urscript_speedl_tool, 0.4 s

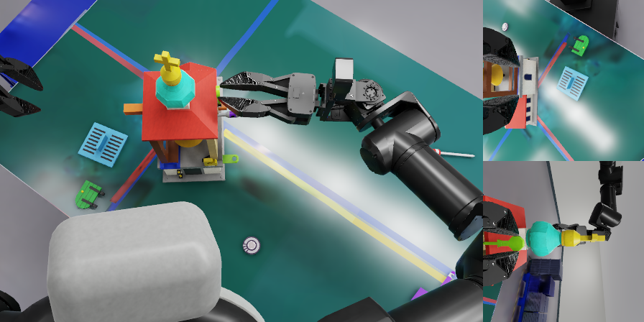R -30 788 371, -99 0 10, 10 -1 99, 21. L -391 821 375, 38 92 1, -4 1 100, 39. Camera 1114, 0 96 29, 100 0 0

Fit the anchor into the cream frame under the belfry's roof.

speedl(in_tool([-0.004, 0.000, 0.001, 0.00, 0.00, 0.00]), a=5) # right
rq_move(255) # right
speedl(in_tool([0.000, 0.000, 0.000, 0.00, 0.00, 0.00]), a=5) # left
rq_move(149) # left
